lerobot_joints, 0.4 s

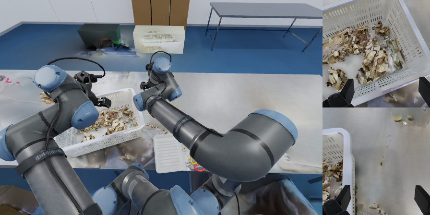R joints -54 -96 -99 -44 86 20, 610 46 311, 45 24 -86, 28 -95 -12, 88. L joints -44 -54 -112 -86 71 40, 370 276 408, 44 -2 -90, 2 -100 3, 88. Camera -67 -30 923, 65 1 -76, 2 -100 1
{"right_j1.pos": -54.3, "right_j2.pos": -96.3, "right_j3.pos": -99.4, "right_j4.pos": -43.9, "right_j5.pos": 86.2, "right_j6.pos": 19.7, "right_grip.pos": 100, "left_j1.pos": -44.0, "left_j2.pos": -54.5, "left_j3.pos": -111.5, "left_j4.pos": -85.6, "left_j5.pos": 71.1, "left_j6.pos": 40.3, "left_grip.pos": 100}

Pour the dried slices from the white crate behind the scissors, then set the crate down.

{"right_j1.pos": -48.5, "right_j2.pos": -110.0, "right_j3.pos": -95.4, "right_j4.pos": -33.6, "right_j5.pos": 87.3, "right_j6.pos": 21.5, "right_grip.pos": 100, "left_j1.pos": -44.0, "left_j2.pos": -54.5, "left_j3.pos": -111.5, "left_j4.pos": -85.6, "left_j5.pos": 71.1, "left_j6.pos": 40.3, "left_grip.pos": 100}
